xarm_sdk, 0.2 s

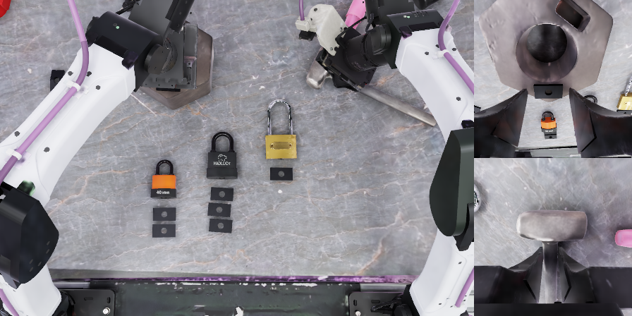R 430 -198 19, 13 40 -91, 90 -43 -7, 22. L 399 115 94, 33 -1 -94, -5 -100 -1, 59. Camera 142 -6 851, 15 0 -99, 1 -100 0
right.set_servo_cartesian([429.9, -197.9, 19.2, -175.7, -24.7, 62.4])
right.set_gripper_position(210)
left.set_servo_cartesian([399.0, 114.7, 93.8, -179.7, -19.1, -2.7])
left.set_gripper_position(571)

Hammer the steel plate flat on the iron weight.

right.set_servo_cartesian([425.3, -198.6, 20.3, -174.5, -23.8, 61.8])
right.set_gripper_position(0)
left.set_gripper_position(576)
